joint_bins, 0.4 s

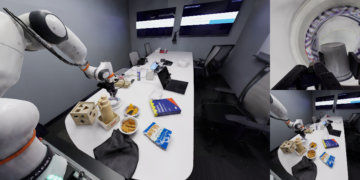R joints 27 42 -15 -107 20 149 3, 622 136 113, 2 2 -100, 9 100 2, 39. Camera 32 -413 641, 76 38 -52, 42 -91 -5

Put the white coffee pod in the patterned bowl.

128 146 133 140 131 135 134 0
